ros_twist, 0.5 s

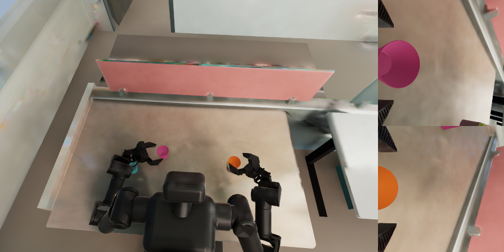R 365 -290 167, 62 52 -59, 64 -77 0, 108. L 416 183 72, 42 -71 -57, -86 -51 0, 108. Camera -98 -27 1341, 50 2 -87, 6 -100 1

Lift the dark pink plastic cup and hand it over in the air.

right_twist: {linear: {x: 0.000, y: 0.000, z: 0.000}, angular: {x: 0.00, y: 0.00, z: 0.00}}
right_gripper: {position: 0.108}
left_twist: {linear: {x: 0.007, y: -0.013, z: -0.054}, angular: {x: 0.00, y: 0.00, z: 0.00}}
left_gripper: {position: 0.080}
